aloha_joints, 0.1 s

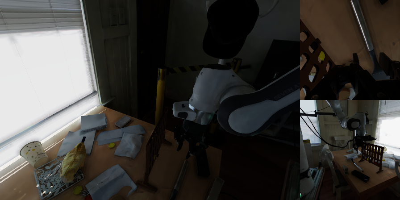R joints 21 -1 3 -142 9 147 -66, 450 220 174, 6 13 -99, -99 10 -5, 41. Camera 288 590 642, 59 -61 -53, -71 -70 3
[0.370, -0.017, 0.058, -2.475, 0.150, 2.572, -1.157, 0.47]

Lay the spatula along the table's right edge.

[0.391, 0.053, 0.073, -2.443, 0.057, 2.572, -1.191, 0.46]
